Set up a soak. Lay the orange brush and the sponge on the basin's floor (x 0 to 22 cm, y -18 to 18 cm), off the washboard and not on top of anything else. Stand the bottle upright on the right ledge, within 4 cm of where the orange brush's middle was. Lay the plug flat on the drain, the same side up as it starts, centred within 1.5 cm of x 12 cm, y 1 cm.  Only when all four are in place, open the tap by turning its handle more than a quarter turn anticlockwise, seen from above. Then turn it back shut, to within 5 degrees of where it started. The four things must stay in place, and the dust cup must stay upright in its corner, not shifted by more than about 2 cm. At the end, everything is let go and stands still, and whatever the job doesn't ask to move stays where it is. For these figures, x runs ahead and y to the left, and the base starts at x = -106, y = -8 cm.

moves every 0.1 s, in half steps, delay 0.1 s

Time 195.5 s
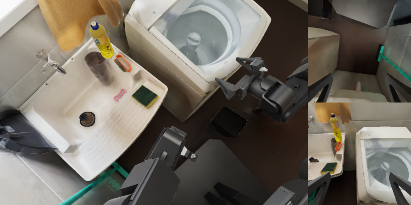C576 R558648318438537569573496568099e644639321 L516708257512599493447500415088e491600219

B521504493
B521504493
B520504493
B520504493
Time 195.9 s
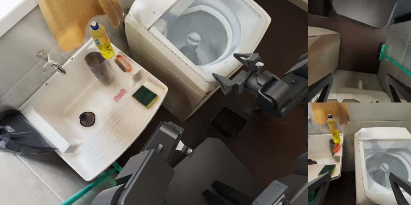C576 R557648322439537570574496567099e643639324 L514708262512599493446500416088e488600224

B520504493
B520504493
B520504492
B521504492
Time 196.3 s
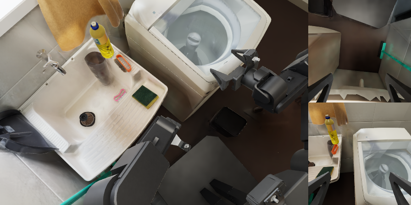C576 R555648326440537571575496566099e641639326 L511708266512599493445500417088e485600229

B521504492
B521504493
B521504493
B520503493
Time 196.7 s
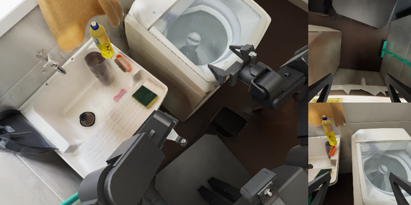C576 R554648329441537572576496565099e640639329 L509708270512599493444500417088e482600234

B520503493
B520503493
B520503493
B521503493
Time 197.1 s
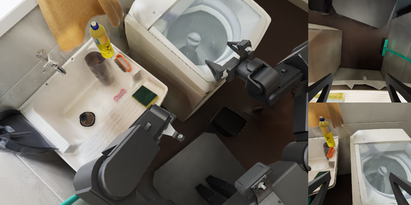C576 R552648333442537573577496563099e638639331 L506708275511599492442500418088e479600239

B521503492
B521503492
B521502493
B521502493
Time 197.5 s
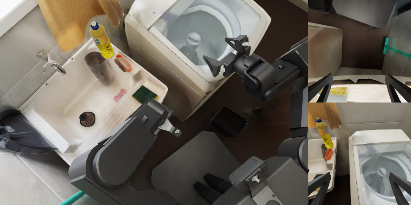C576 R550648337443537574578496562099e636639334 L504708280511599492441500419088e476600244

B520502493
B520503493
B520503493
B521503492
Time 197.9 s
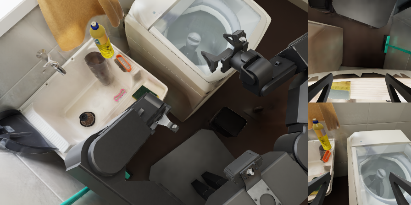C576 R549648341445537575579496561099e635639337 L502708284511599492440500420088e473600249

B521503492
B521502492
B521502493
B521502493
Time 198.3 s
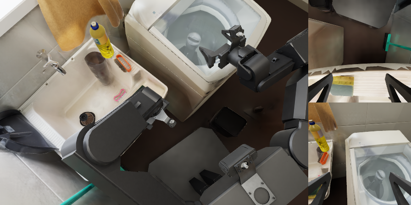C576 R548648345446537576580496560099e634639340 L500708289511599492439500421088e471600254

B521503493
B521503493
B520503493
B520503493
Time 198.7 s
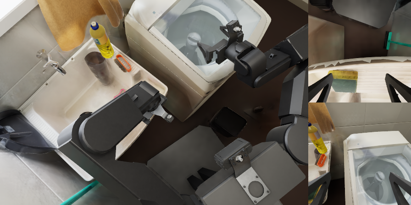C576 R547648350447537576581496558099e632639342 L498708294511599492437500422088e468600260

B520502493
B520502493
B521502492
B521503492
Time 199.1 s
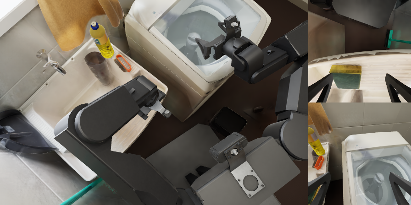C576 R546648354448537577582496557099e631639345 L496708299511599492436500423088e466600265

B521503492
B521503493
B521503493
B521503493
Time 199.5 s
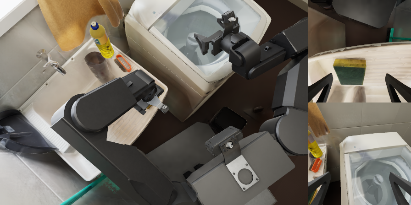C576 R545648358449537578583496556099e630639348 L494708304511599491435500424088e463600270

B521503493
B521502493
B520502493
B520502492
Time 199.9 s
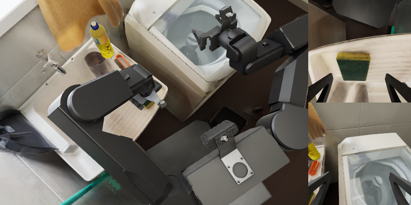C576 R543648362450537579584496555099e629639351 L492708309511599491434500425088e461600276

B520503493
B520503493
B521503493
B516502495
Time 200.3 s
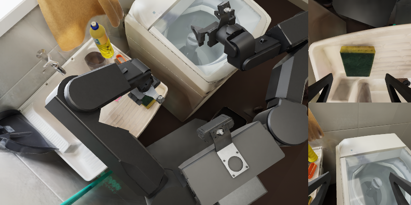C576 R543648366452537579584496553099e628639353 L490708313510599491433500426088e459600281

B511501497
B507500498
hold
hold
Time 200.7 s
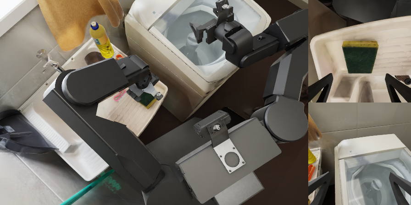C576 R542648368452537580585496553099e627639355 L489708316510599491432500426088e458600284

hold
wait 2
L498522499
L497546498502498501500
L497562494
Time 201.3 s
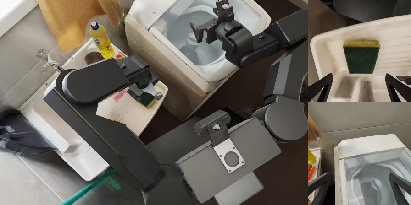C576 R542648368452537580585496553099e627639355 L490710317510599492432501426088e457602285

L496556491e477556517
L496542495499500502500e478548511
L503532499
L499524502
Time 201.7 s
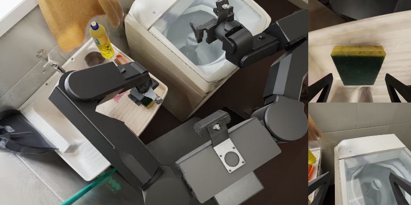C576 R542648369452537580585496553099e627639355 L489720315510599491433500426088e454611289

L499522502
L497518501
L498516499
L497516501
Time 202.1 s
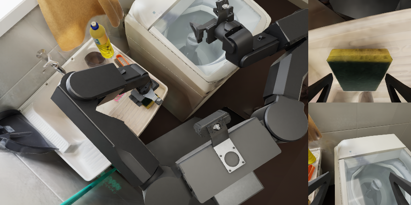C576 R542648369452537580585496553099e627639355 L490724316510599492433501426088e453615290

L498518499
L498518499
L498514499
L498508499
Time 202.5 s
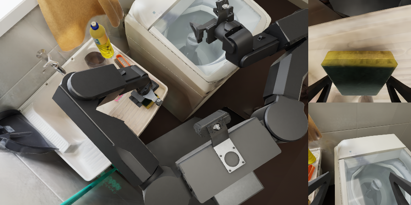C576 R542648369452537580585496553099e627639355 L490726315510599492433501426088e453617291

L499504502
hold
hold
hold
hold
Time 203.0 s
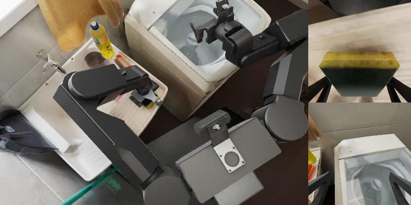C576 R542648369452537580585496553099e627639355 L490727316510599492433501426088e453617291

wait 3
L500500500502500501495
L501500498502500501495
L501500494498500499490
L500500496498500499490
L501498498500500500490
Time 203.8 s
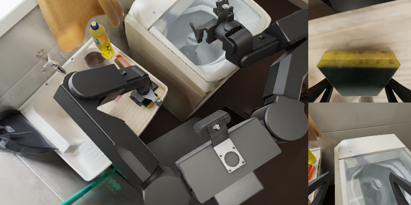C576 R542648369452537580585496553099e627639355 L489728316509599493433501426077e453618291

L502500497500500500490
L501498498500500500490
L500498500500500500490
L500500500500500500495
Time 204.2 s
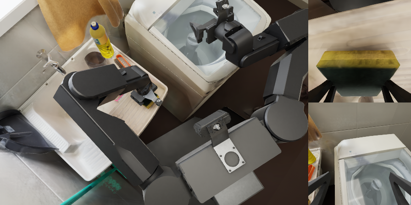C576 R542648369452537580585496553099e627639355 L489728316509599493433501426069e453618291

L500498500500500500495
L499482502500500500495
L496464503500500500505
L490446497
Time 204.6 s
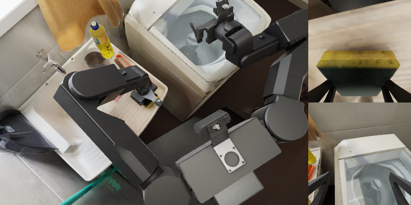C576 R542648369452537580585496553099e627639355 L489727315509599492433500426069e453617291

L484430500
L481436494
L483448490
L492470493
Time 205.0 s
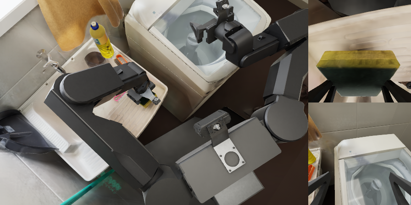C576 R542648369452537580585496553099e627639355 L486717314509599492433500426069e452609286

L497482501e487494486
L501490503e489500491
L501492503
hold
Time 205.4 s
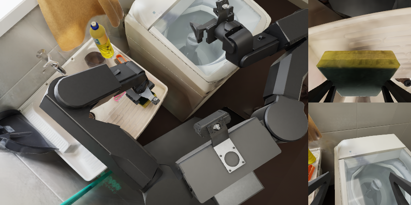C576 R542648369452537580585496553099e627639355 L486714314509599492433500426069e450607283

hold
hold
hold
hold
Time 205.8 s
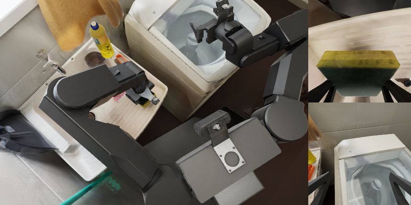C576 R542648369452537580585496553099e627639355 L486714314509599492433500426069e450607283

hold
L487496502501490503500
L477492503500482504500
L460488505500472509500
L446482511501464514500
L437478518503462515500
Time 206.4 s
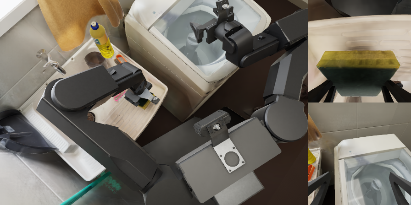C576 R542648369452537580585496553099e627639355 L483713312507599491444497417070e449606281

L439478519504460514500e493482480
L437482518503460515500e492486482
L436486517502460513500
L433492518503462515500
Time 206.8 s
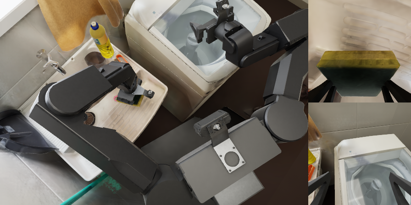C576 R542648369452537580585496553099e627639355 L473710312501600492469492405070e448603278

L430496518503462515500
L428506517501462514500
L426512518503460515500
L423518519503460515500
